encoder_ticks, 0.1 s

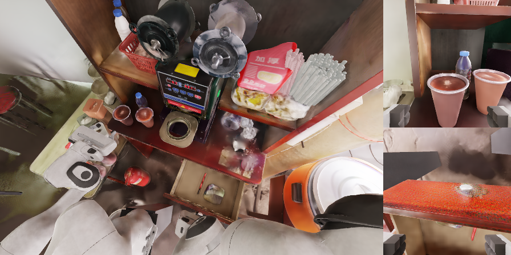R joints 60 19 22 -152 -54 140 10, 68 8 196, 37 -29 -88, 26 94 -21, 78. L joints -41 -90 124 -153 55 180 111, 399 529 307, 92 -31 -24, -32 -95 0, 77. Camera 138 82 991, 42 4 -91, 11 -99 0
2733,2259,2295,314,1434,3646,2162,78,1578,1019,3461,305,2677,4099,3308,77

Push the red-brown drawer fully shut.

2742,2274,2301,324,1437,3640,2172,78,1578,1019,3461,305,2677,4099,3308,78
